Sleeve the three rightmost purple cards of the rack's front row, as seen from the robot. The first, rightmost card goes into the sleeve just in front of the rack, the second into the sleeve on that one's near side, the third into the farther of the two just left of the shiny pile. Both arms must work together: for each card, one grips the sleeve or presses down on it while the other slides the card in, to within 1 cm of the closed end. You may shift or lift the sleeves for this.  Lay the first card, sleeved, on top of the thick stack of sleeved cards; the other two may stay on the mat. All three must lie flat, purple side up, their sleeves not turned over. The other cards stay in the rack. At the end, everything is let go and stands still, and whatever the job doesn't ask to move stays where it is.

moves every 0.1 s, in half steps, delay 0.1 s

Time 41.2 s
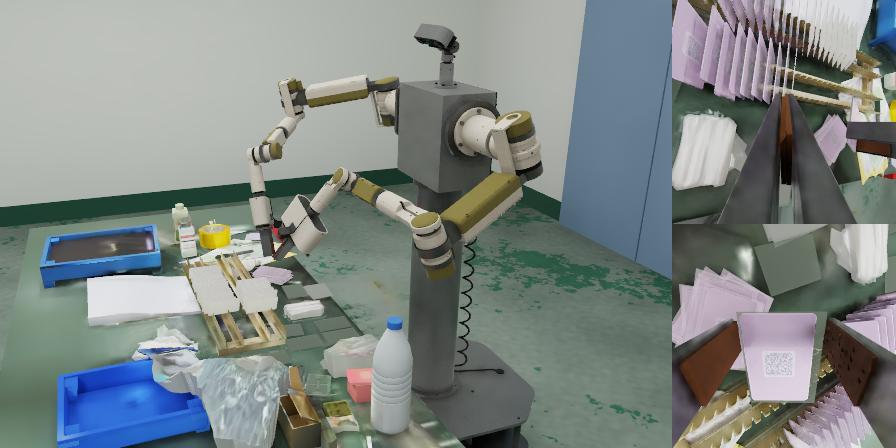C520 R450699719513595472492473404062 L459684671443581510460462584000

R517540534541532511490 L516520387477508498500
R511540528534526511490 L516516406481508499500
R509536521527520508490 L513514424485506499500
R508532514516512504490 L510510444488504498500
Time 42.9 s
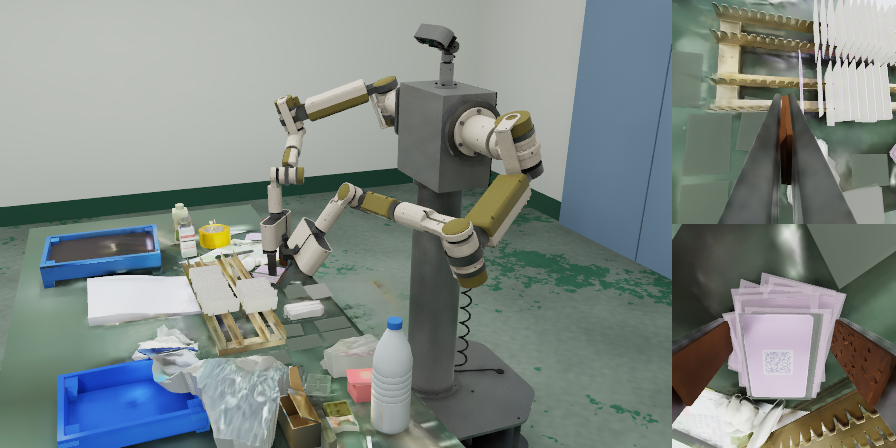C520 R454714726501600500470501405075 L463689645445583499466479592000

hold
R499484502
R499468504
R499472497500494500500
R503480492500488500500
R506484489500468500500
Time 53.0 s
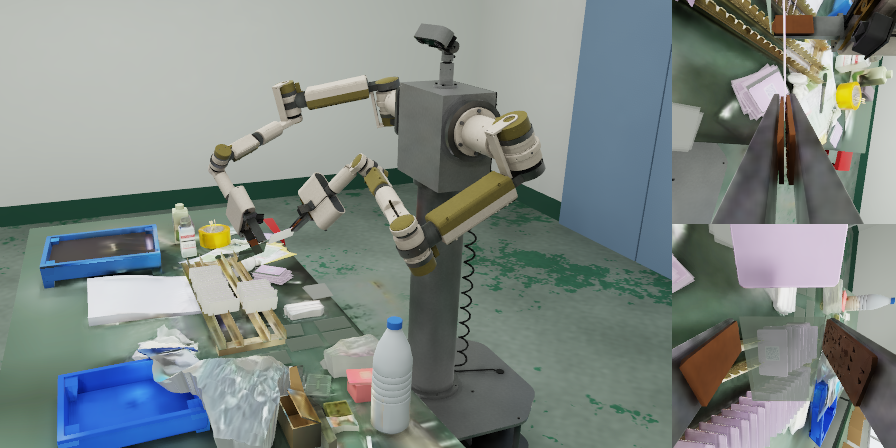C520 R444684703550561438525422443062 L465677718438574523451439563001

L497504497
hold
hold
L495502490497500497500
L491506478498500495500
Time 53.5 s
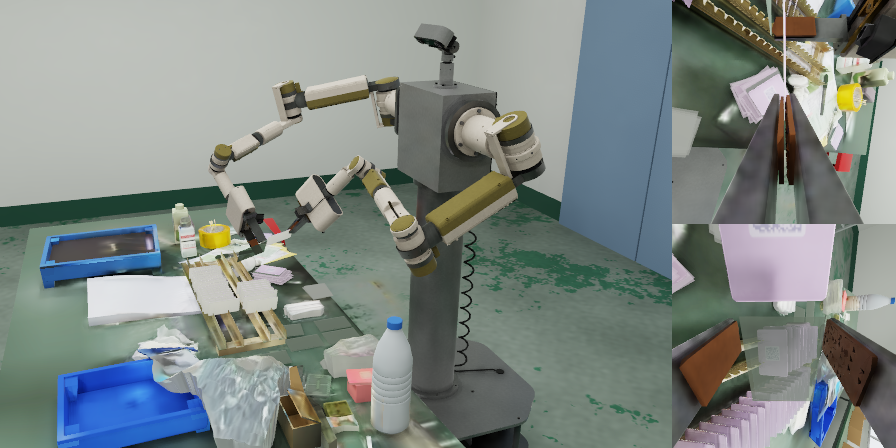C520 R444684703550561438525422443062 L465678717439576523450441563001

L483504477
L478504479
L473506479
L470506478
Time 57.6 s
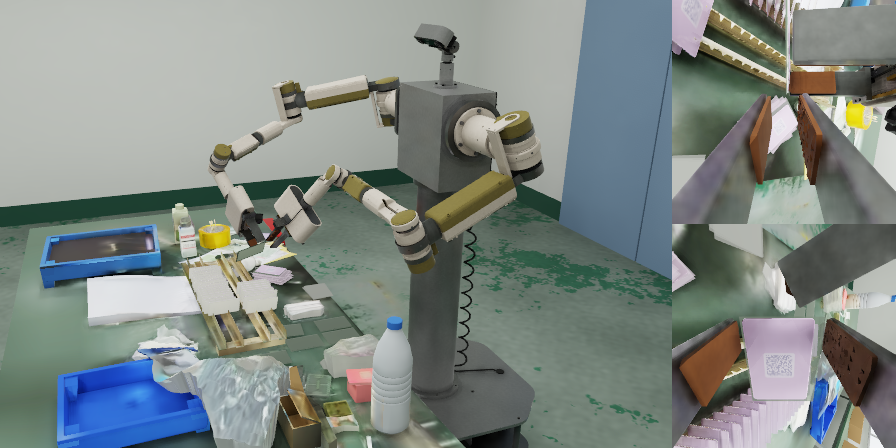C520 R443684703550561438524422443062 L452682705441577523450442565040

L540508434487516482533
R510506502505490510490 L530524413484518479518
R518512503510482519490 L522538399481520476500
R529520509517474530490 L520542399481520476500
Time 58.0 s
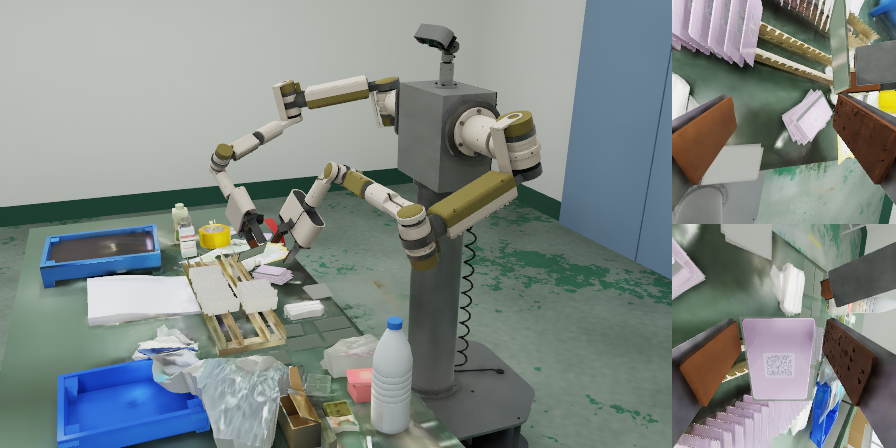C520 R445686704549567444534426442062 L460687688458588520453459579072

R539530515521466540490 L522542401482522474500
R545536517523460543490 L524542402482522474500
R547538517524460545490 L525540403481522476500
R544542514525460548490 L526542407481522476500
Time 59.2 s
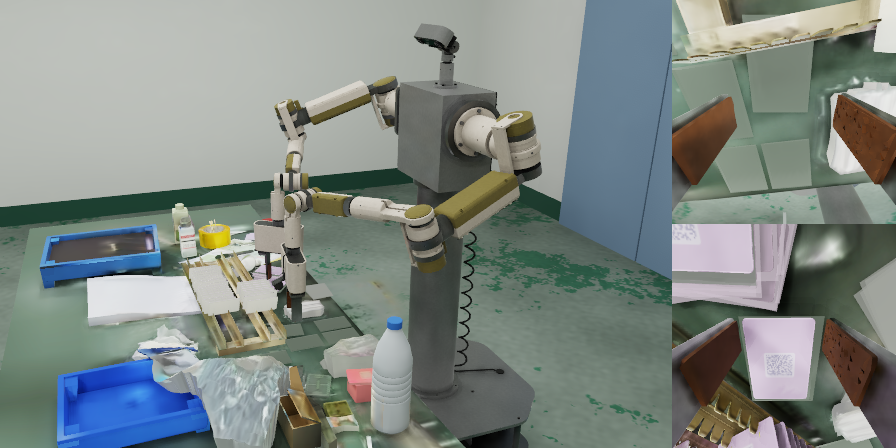C520 R457714708499600499596501472062 L471710645499600499478501597072

R501528498 L501504503
R500516500
R500504500
hold
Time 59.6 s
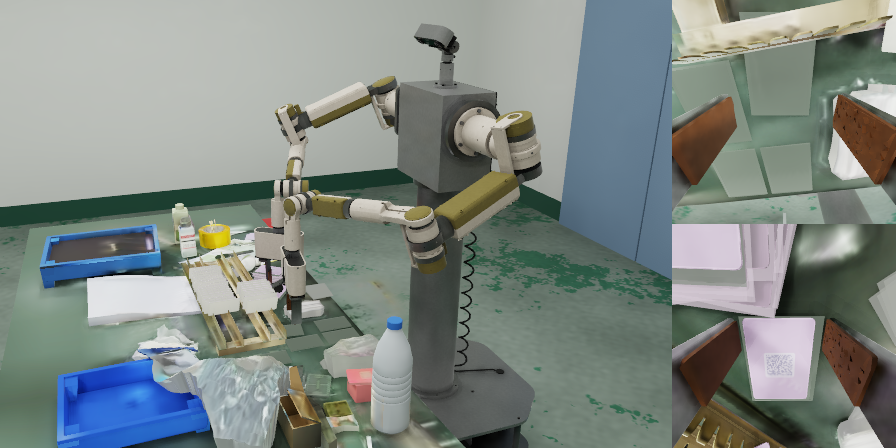C520 R457719708499600500596501472062 L471711645499600499478501597072

hold
R500500500500500500514
R500500500500500500509
hold
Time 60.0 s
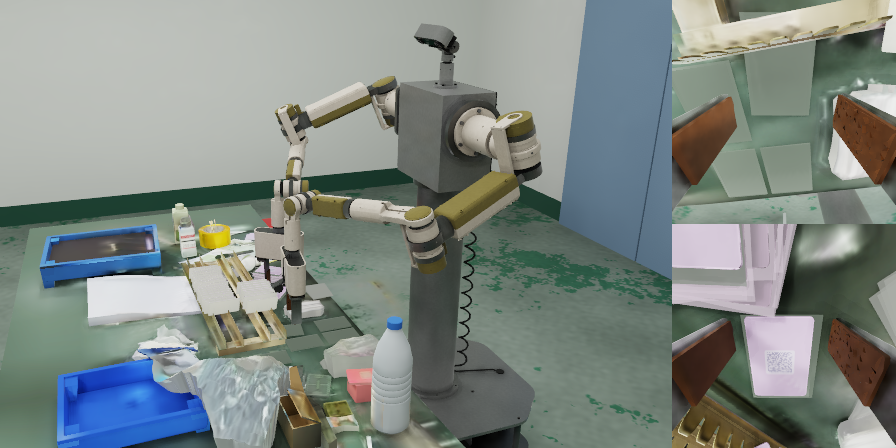C520 R457719708499600500596501472072 L471711645499600499478501597072

hold
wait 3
R499484502 L504514495
R499466504 L509528493
R499468504502494501500 L511530493
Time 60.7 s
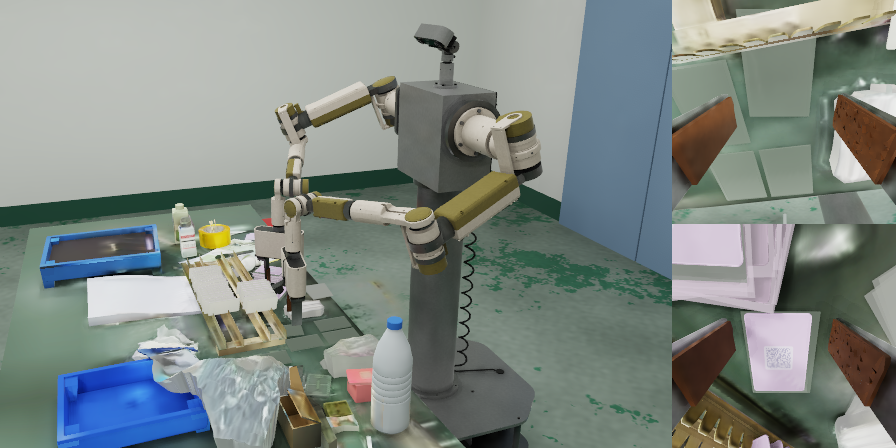C520 R457715707499600499596500473071 L472714645499600499478501598072

R497476501503486503500 L508530495
R489474507509468505500 L504526500
R481468516516454508500 L500520504
R480462518520440510500 L499510504
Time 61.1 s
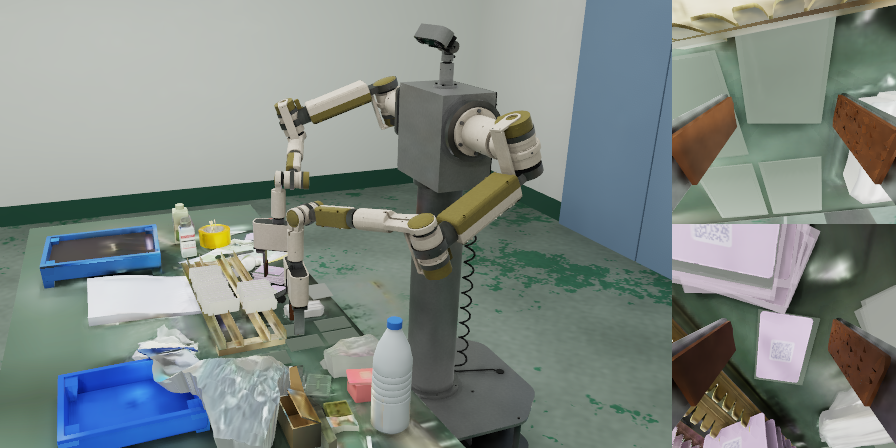C520 R455709711495600506600506496071 L473719643499600499478501597072

R482456519522428510500
R480458518522430510500
R480460518520432510500
R483468517516444508500
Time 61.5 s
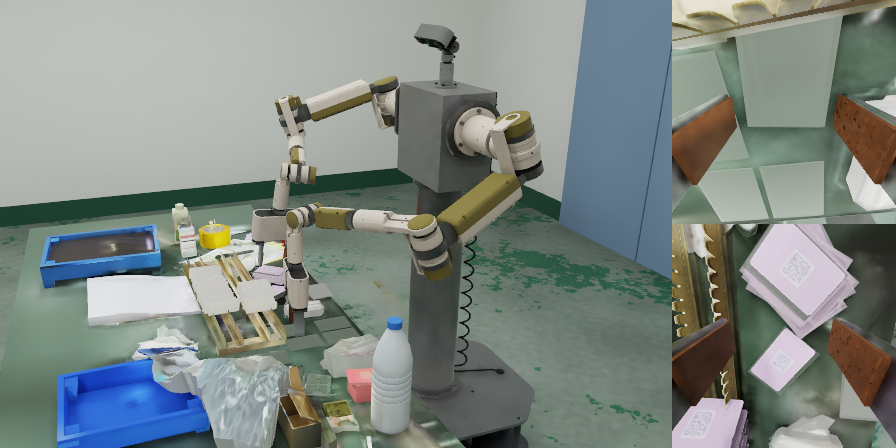C520 R450700715480597516585509552071 L473719644500600498478501597072

R485474518514458507500
R489482513511470504500
R493488508508478503500
R499494504503488503500
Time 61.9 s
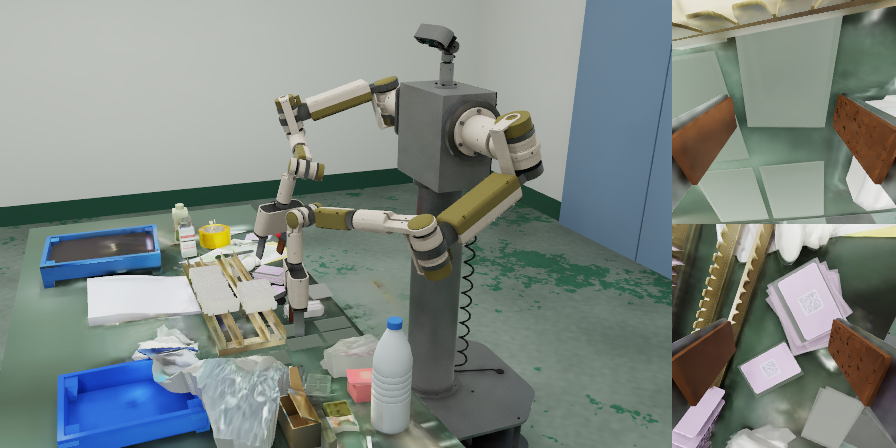C520 R448696718472594518568506573071 L473719644500600498478501597072

R500498500
hold
hold
hold
R499500502500500500460 L502500501500502500481
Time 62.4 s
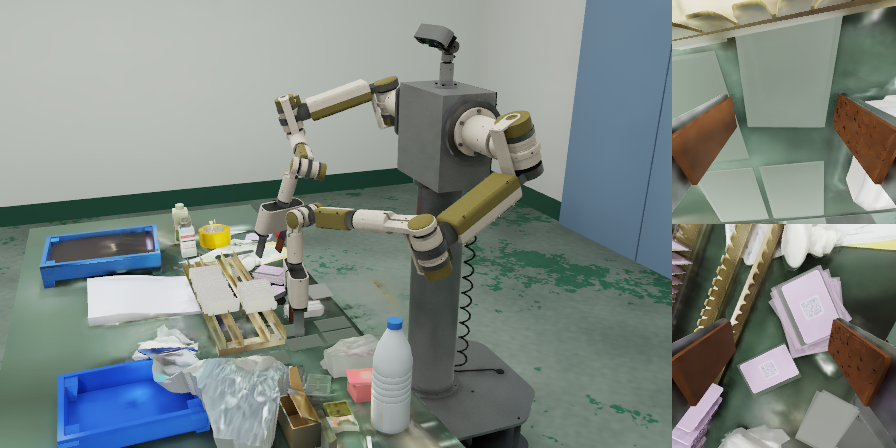C520 R448696718471594518567507574071 L473719644500600498478501597072

R499500502500500500460 L502500501500502500481
R500500500500500500477 L499500502502500501491
R500500500500500500489 L499500502500500500491
L500502500500500500491
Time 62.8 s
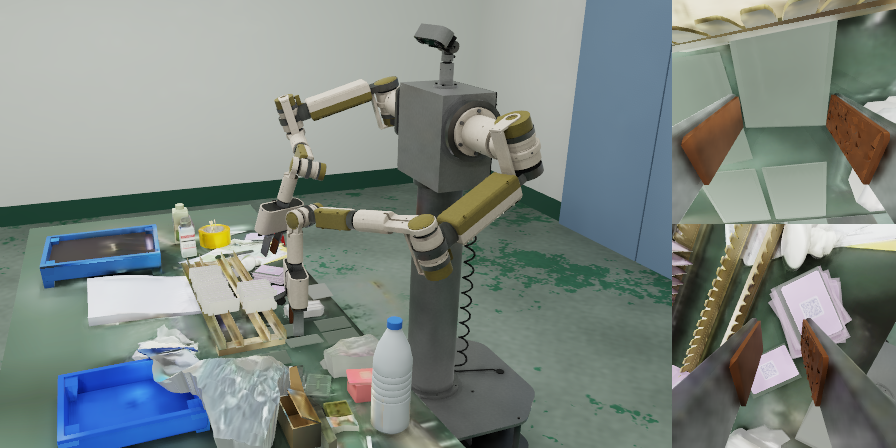C520 R447696718471594518567507574027 L473719643499600498478502598063

hold
hold
hold
L507498505
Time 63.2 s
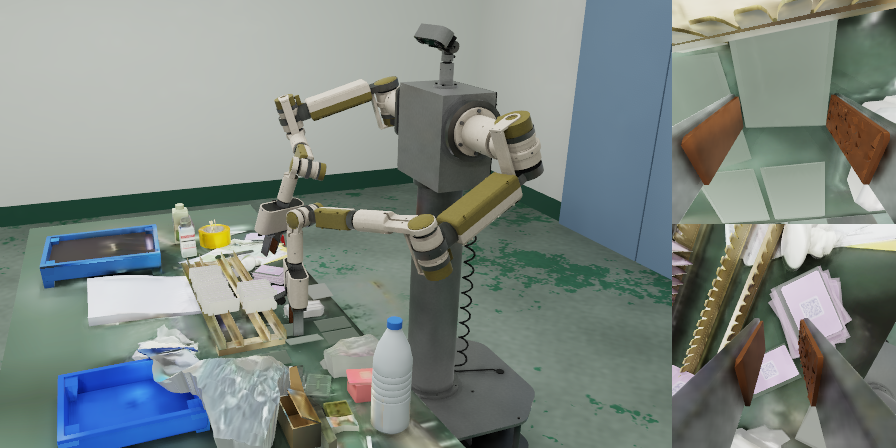C520 R447696718471594518567507574024 L473719643499600498478501598063

L514496509501504498490
L519494513501506498490
L518492515500508500490
R504498478504484501500 L524488511500512500490
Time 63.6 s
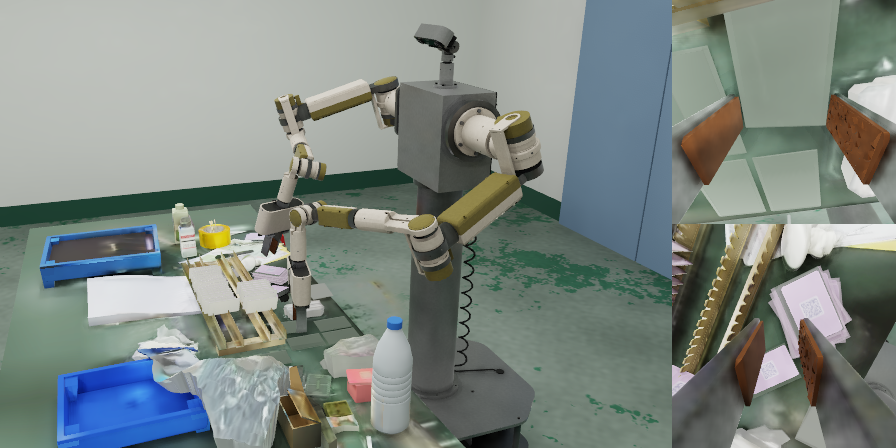C520 R447696718471594518567507574024 L475718647499600499482501598063

R508496456510466502500 L531484509500514500490
R514490433517448506500 L536478501499518502490
R514484418520436510500 L540474491500524500490
R515482407520432510500 L541468477500536500490
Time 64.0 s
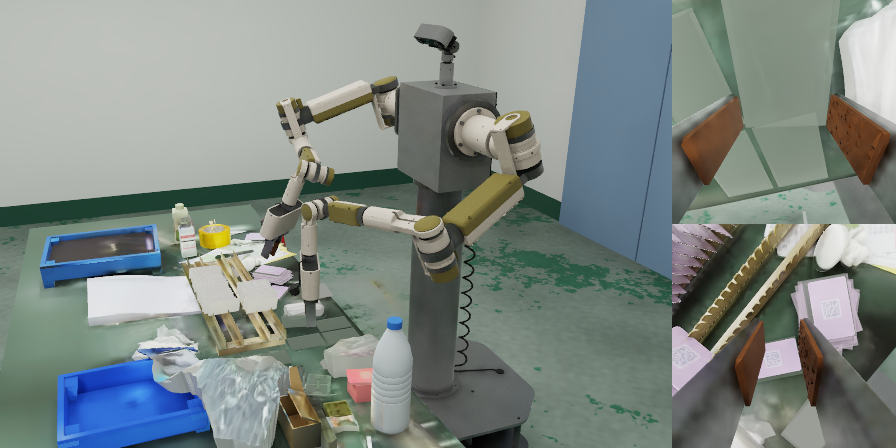C520 R448694708462591517541501591024 L483715648499600499495501600063

R516482406522428510500 L541464464500548500490
R517482413520434510500 L538464454500554500490
R513484424516442508500 L532464448500558500490
R510490440515454506500 L526466448500558500490
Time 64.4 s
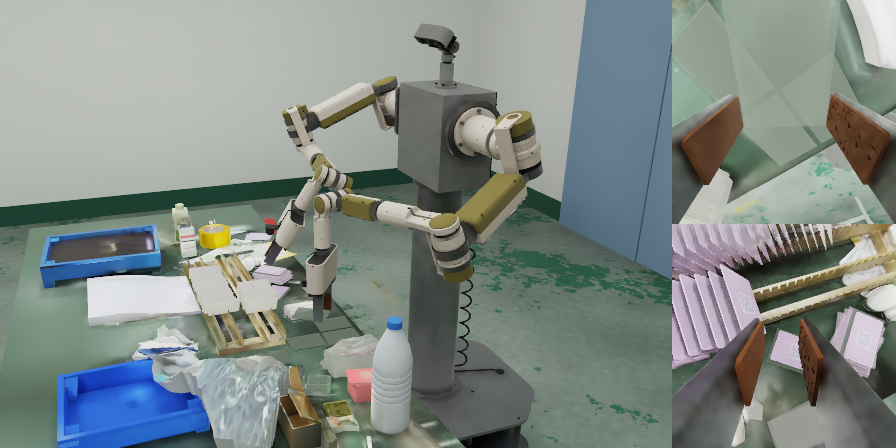C520 R451689687447585505484484597024 L493706639499600499540501592062

R509492452511464504500 L523470451500556500490
R503508474508476503500 L519476460500546500490
R496526494505486504500 L514480467500538500490
R497532503502492501500 L509486476499528502490
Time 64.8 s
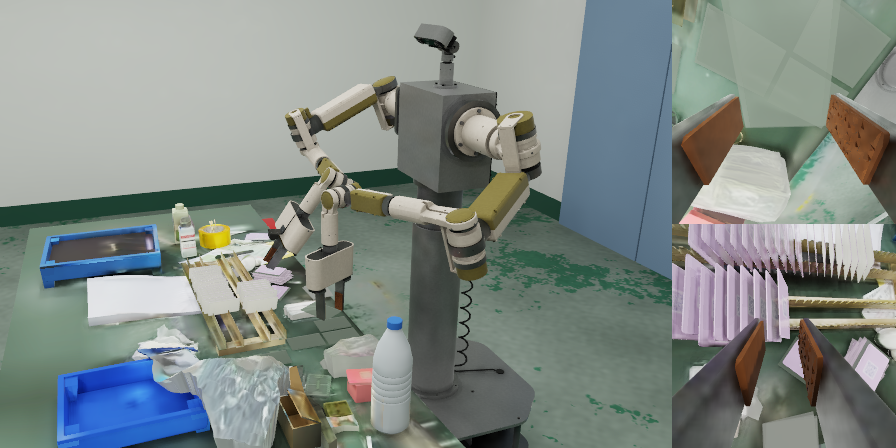C520 R451690680444583500466477591024 L497701630499600500572501570062

R499532508 L506490483499518502490
R497518508 L503494491500508500490
R499506504
hold
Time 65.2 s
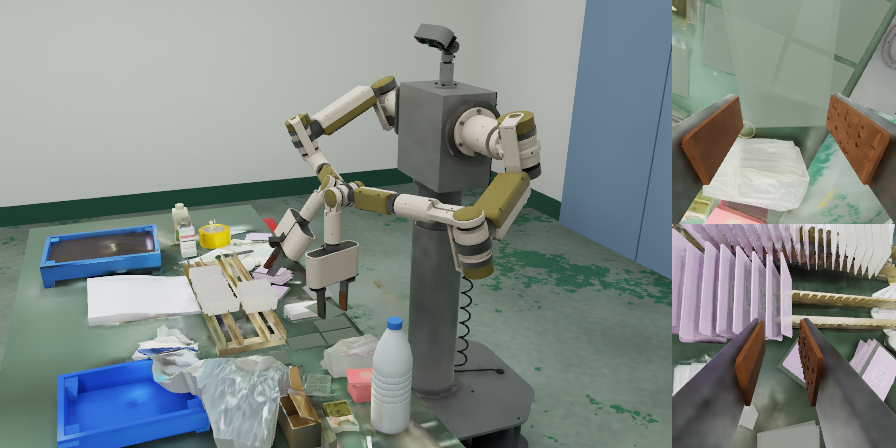C520 R451695681445583499465477591024 L498699628499600499577501564062

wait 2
R493508506
R487514512499498502500
R489520513
R491522512
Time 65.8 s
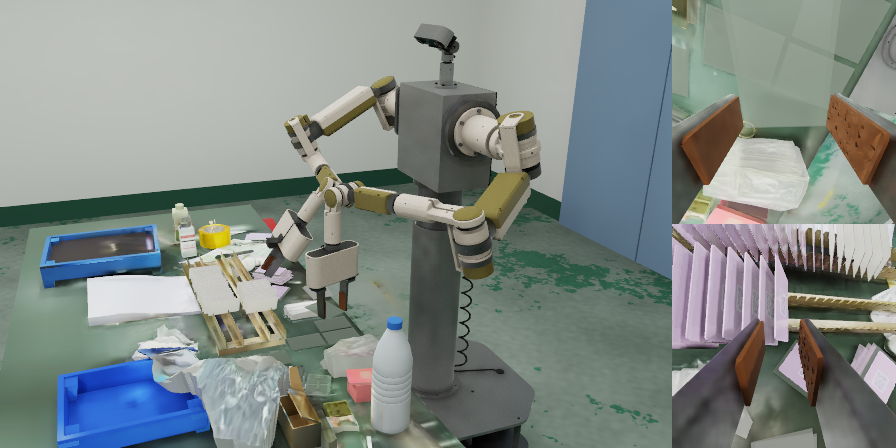C520 R449697683444583498464477591024 L498699628499600499577501564062

R493522508
R495520507
R497520508
R495522507
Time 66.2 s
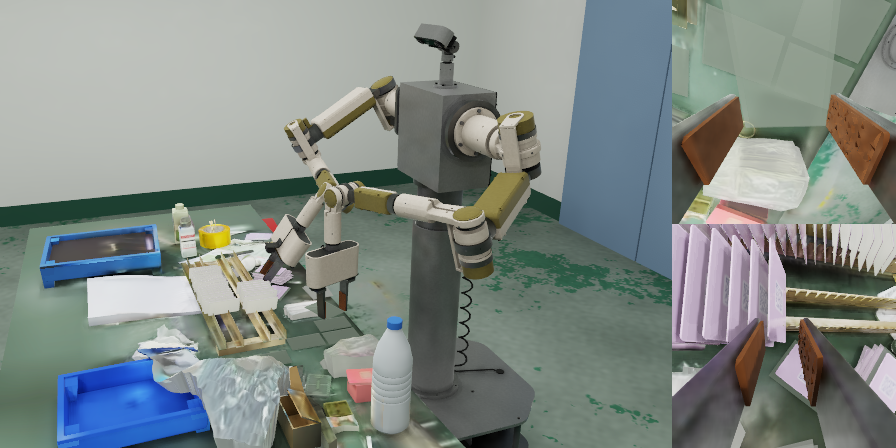C520 R448701684444583498464478591024 L498699628499600499577501564062

R499514504
R501504503
hold
hold
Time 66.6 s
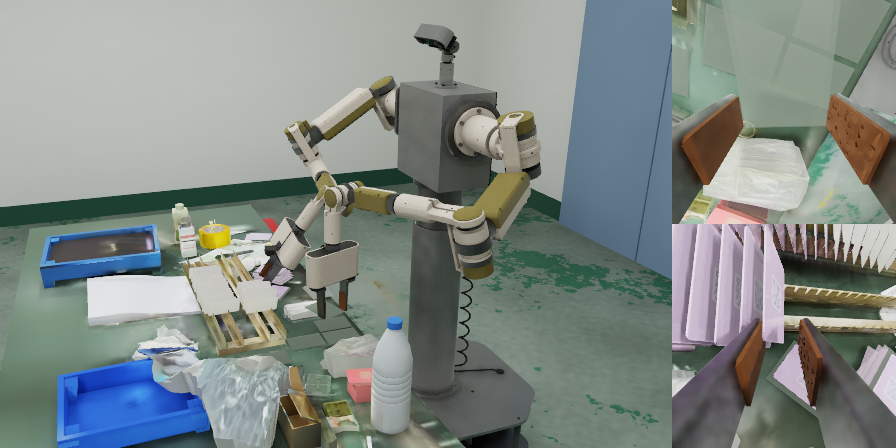C520 R447702685443582498464477591024 L498699628499600499577501564062

hold
R500500500499502502476
R500500500499500502476
hold
hold
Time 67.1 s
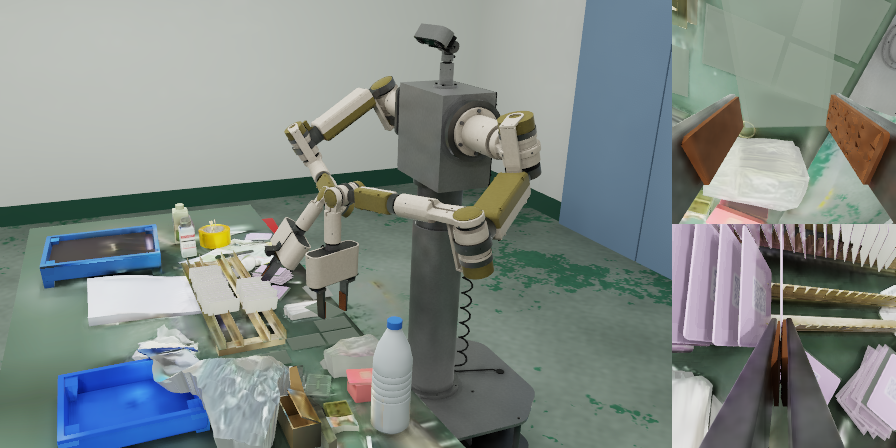C520 R447703685443582498465477591000 L498699628499600499577501564062

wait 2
R505478493
R509454488
R506448489499504497500
R505450491497508497500
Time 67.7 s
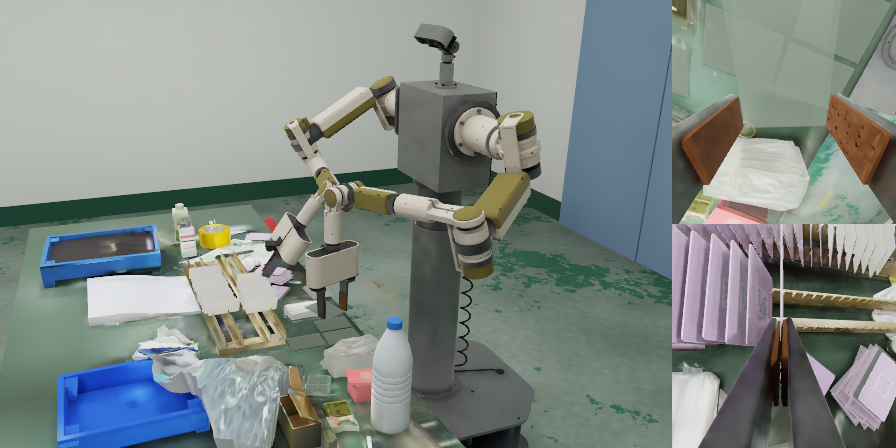C520 R448696684444583499466478591001 L498699628499600499577501564062

R499460504493524489500 L492496516499518502490
R497472514491538479500 L486490531500536506490
R494466521485554471500 L483486545499552508490
R495458526481566465500 L480482554498566510490
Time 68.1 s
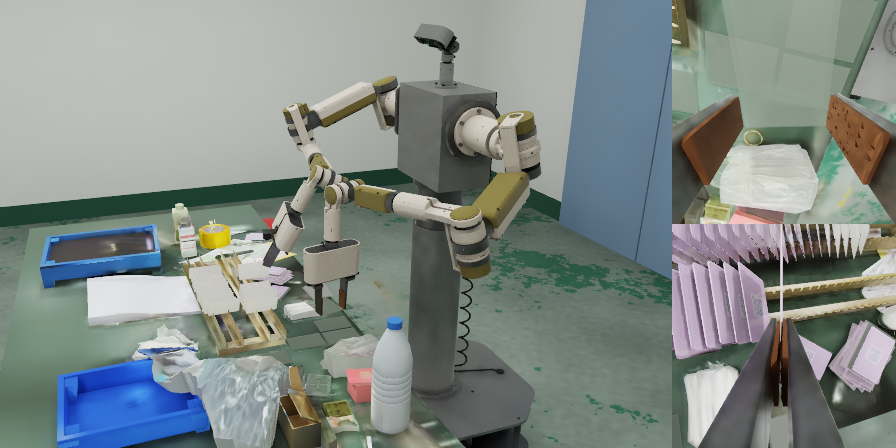C520 R450690686456590506485487598001 L496698631496600500588504548062

R490456526483570464500 L478480560500570511490
R488460527485572465500 L478480558500570511490
R485466524487576465500 L478480560500572513490
R482472521489578466500 L477480562500572513490
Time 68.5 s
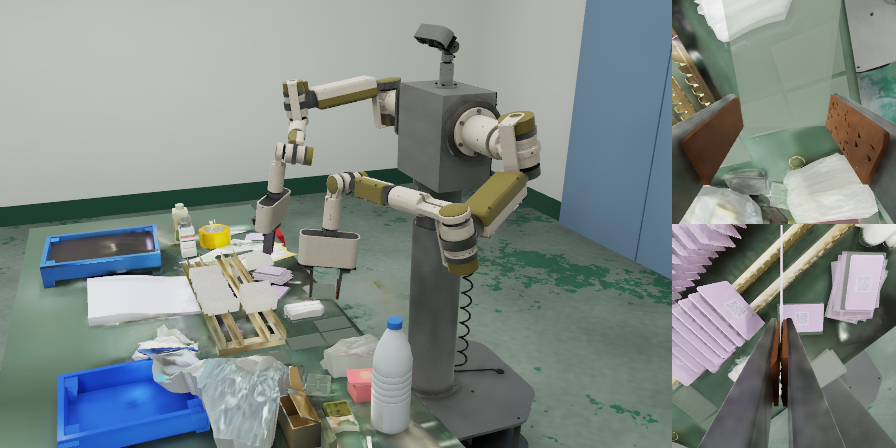C520 R449682692493599510544494589000 L490693646487599504598513488062

R482478519489576466500 L478480564503570514490
R480478518491576467500 L481482568506570517490
R481486516494578466500 L481484568510568519490
R483494511496576464500 L481484568512566519490
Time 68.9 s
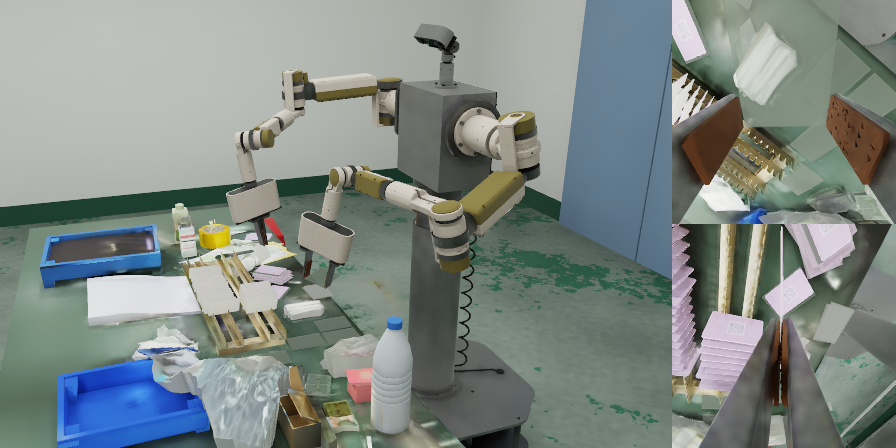C520 R446678696522597498585481549000 L485689661480596519574527439062

R483500506497576463500 L484486571516564521490
R482502502497576463500 L485488575520564520490
R480504501498574461500 L484488573520564522490
R480506503498574461500 L482484570520562522490
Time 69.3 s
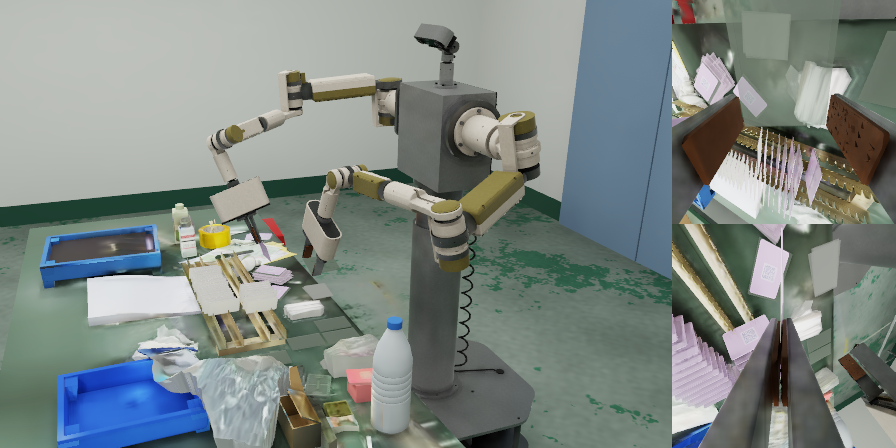C520 R443678695543587476589455496000 L481686677479588542528547416062

R482508504499572457500 L483488562517552517490
R482508504498570452500 L484492554514544514490
R482510502498566452500 L473508545510528508490
R482512504498564454500 L458524540505514504490
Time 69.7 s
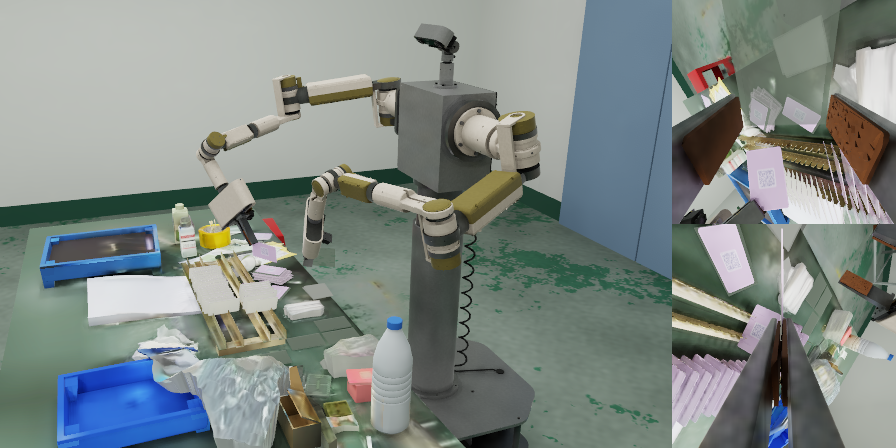C520 R439679695551570449554428456000 L476685689487581557494557418062

R485510505499554463500 L463524531501506503490
R488510508498542470500 L473518522
R511510504499530478500 L488508510
R534512506499520485500 L499502504
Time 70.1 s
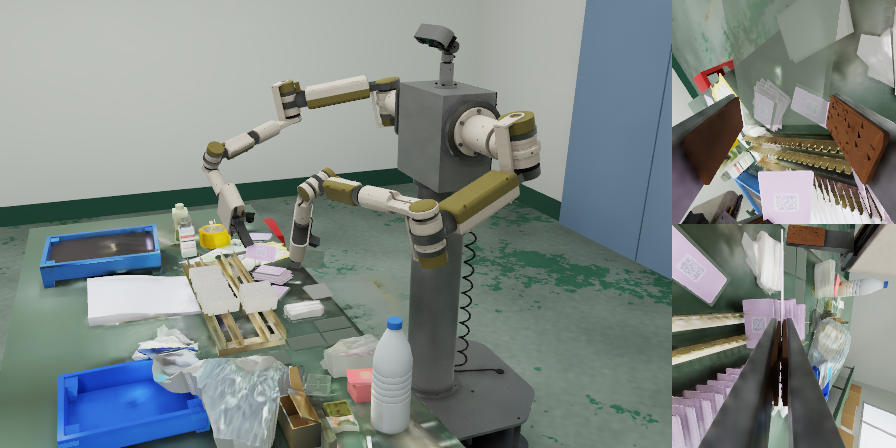C520 R437680694545558433520420444001 L471688693487581558492557418062

R536508507498510493500
R531510507
R518506503
R504502501
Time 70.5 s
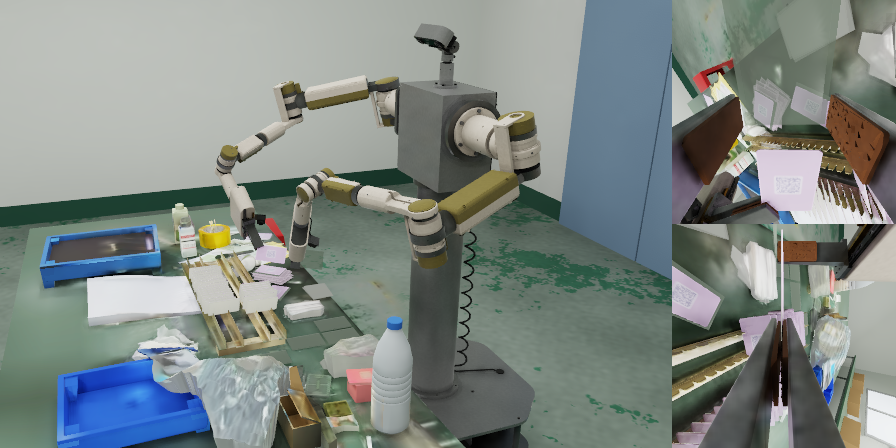C520 R445682695544555429513418444001 L470689693487581558492557418062

hold
hold
R513502500501494498500
R525504501501490496500
R525506501
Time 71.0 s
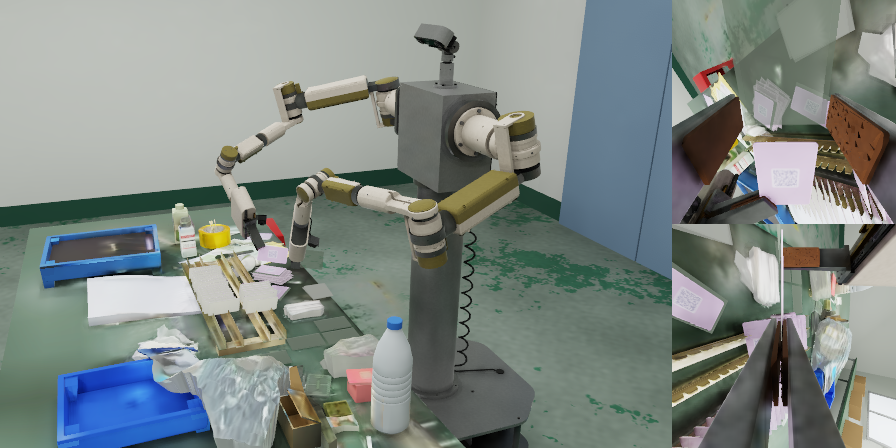C520 R446682696546556431513419443001 L470689693488581558492557418062

R525506503
R531506503
R535508504
R539508504
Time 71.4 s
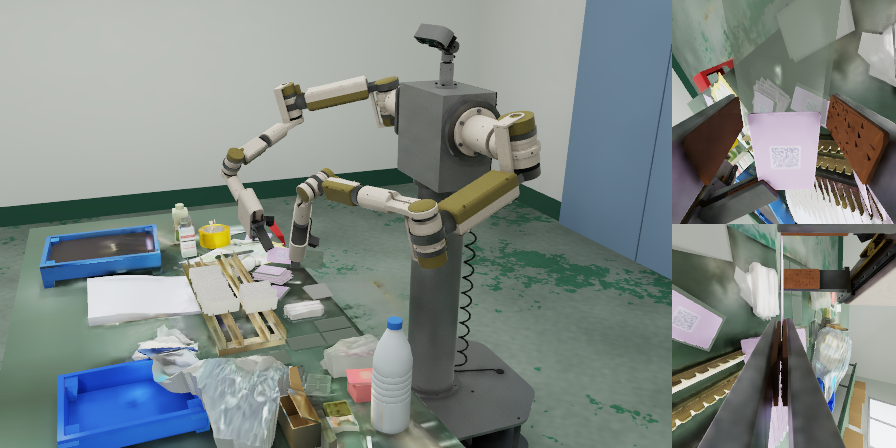C520 R453683695548555431514418444001 L470689693488581558492557418062

R540506502
R537506503
R535506504
R518502503
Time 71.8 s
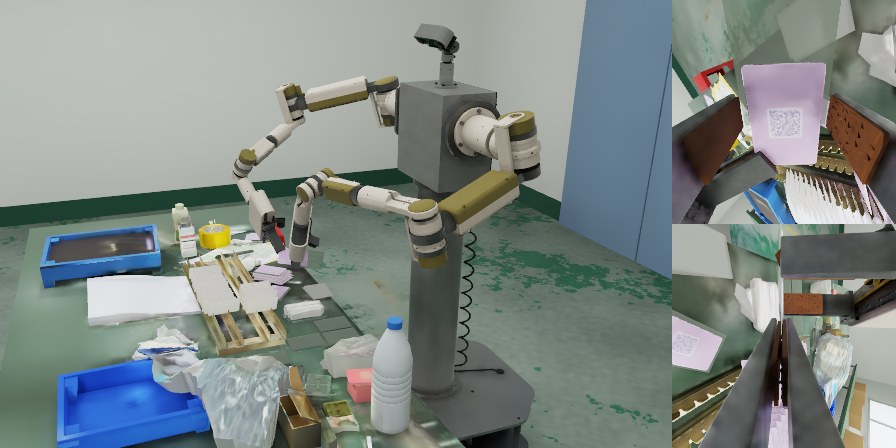C520 R462685696547555432514418444000 L470689693488581558492557418062

R504500501
hold
hold
R499498497500502500514
R499496497500500500514
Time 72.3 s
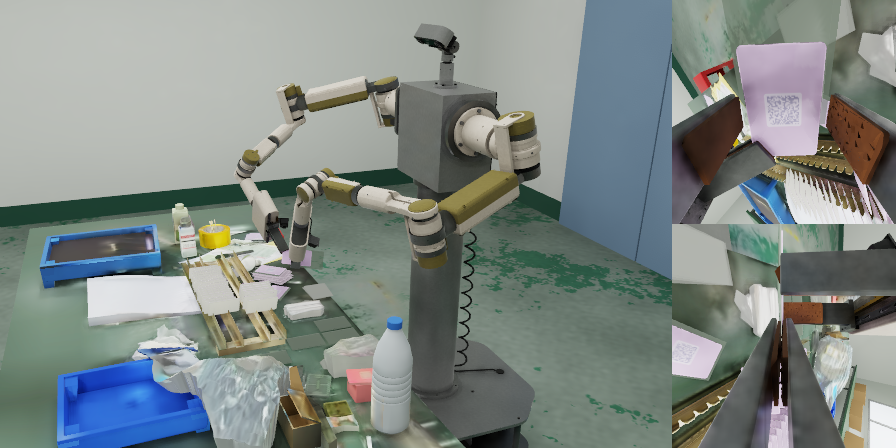C520 R462685696547555431513418444010 L470689693488581558492557418062

R488496498
R475496497
R474498497
R474500495
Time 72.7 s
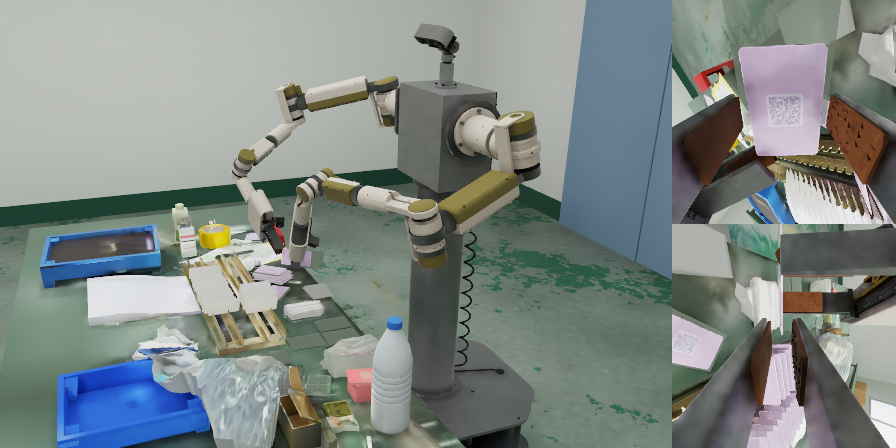C520 R458685696547555431513419443014 L470689693488581558492557418062

R487500495
R496500499
hold
hold
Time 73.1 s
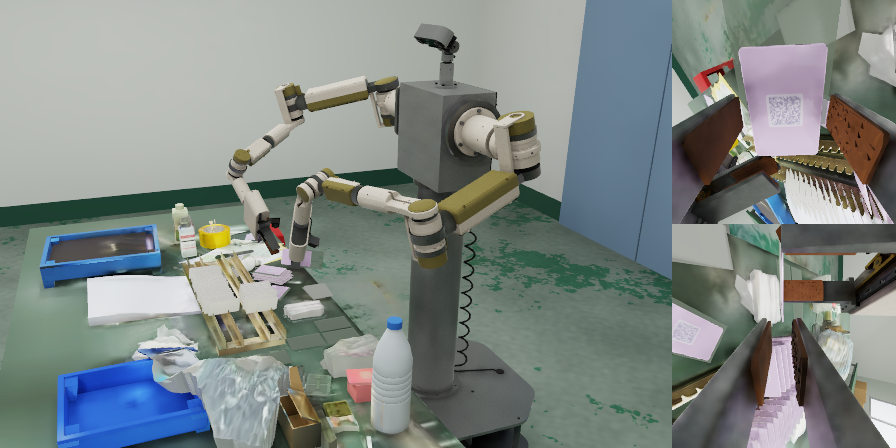C520 R456685696547555431513419443014 L470689693488581558492557418062

R509506493500500500486
R516514487500500500486
R524512494
R531506503
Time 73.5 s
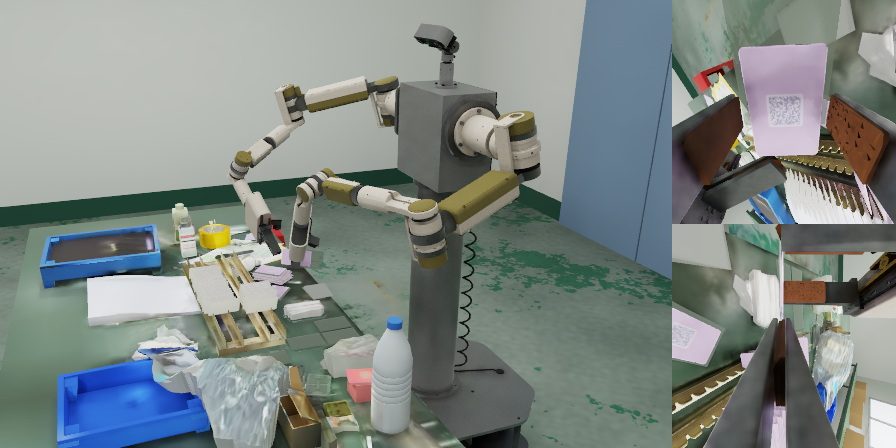C520 R458686694547555431514418444000 L470689693488581558492557418062

R533504504
R531506503
R527504502
R521504501
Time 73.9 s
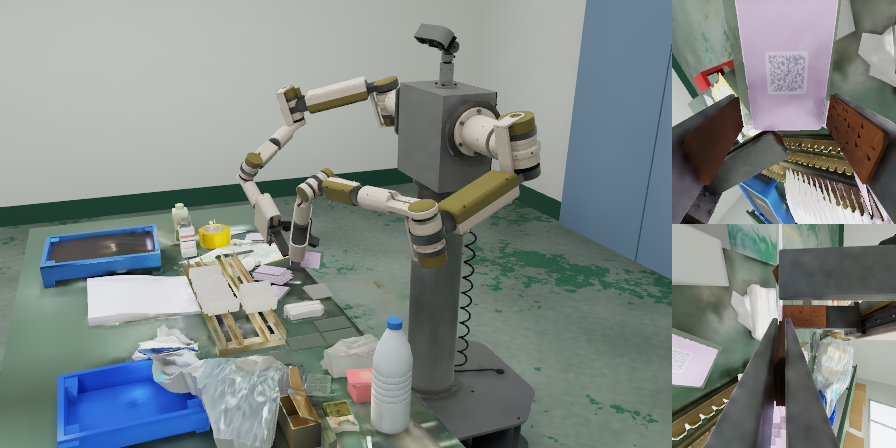C520 R465687694547555431514418444000 L470689693488581558492557418062

R508502501
hold
hold
hold
